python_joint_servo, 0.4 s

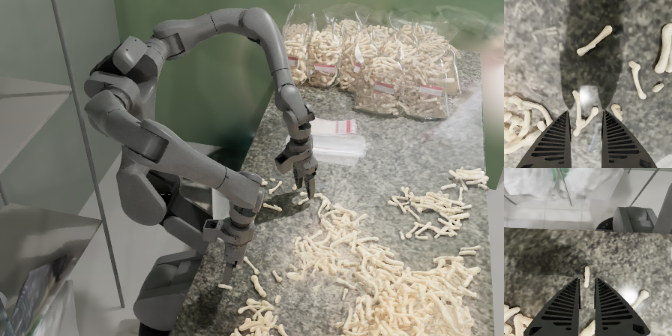R joints 40 -47 -156 -96 -22 55 33, 382 -315 50, -17 -1 -99, -6 100 0, 26. L joints -25 26 133 -98 -18 19 -55, 527 144 37, 10 11 -99, -73 68 0, 58. Camera 775 -1494 1481, -20 75 -63, 97 26 0
right.servo_j([0.704, -0.819, -2.722, -1.669, -0.391, 0.955, 0.574])
right.gripper.move(0.026)
left.servo_j([-0.433, 0.455, 2.327, -1.708, -0.312, 0.327, -0.967])
left.gripper.move(0.058)

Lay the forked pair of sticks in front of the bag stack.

right.gripper.move(0.028)
left.servo_j([-0.418, 0.449, 2.330, -1.703, -0.311, 0.336, -0.957])
